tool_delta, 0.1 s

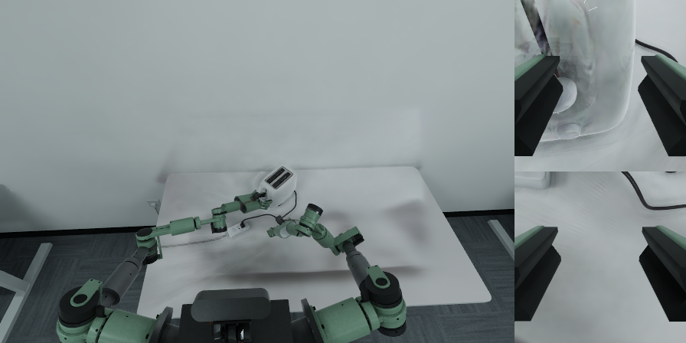R 111 1082 561, -19 85 49, 86 -10 50, 48. L 70 1149 765, 69 49 53, 60 2 -80, 45. Camera 1272, 1 77 64, 100 -2 0

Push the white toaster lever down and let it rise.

R499496501501500500502 L495501502500500499499
